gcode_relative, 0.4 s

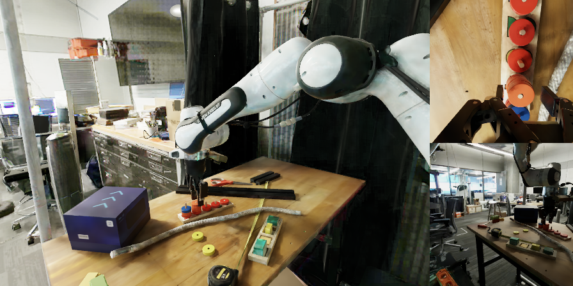R 706 0 60, 0 0 -100, -97 24 0, 49. Camera 93 461 471, 71 -65 -25, -68 -73 -5

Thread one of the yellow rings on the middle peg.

G91 G1 X-20.8 Y16.0 Z23.1 A0.0 B0.0 C0.0 S49.4
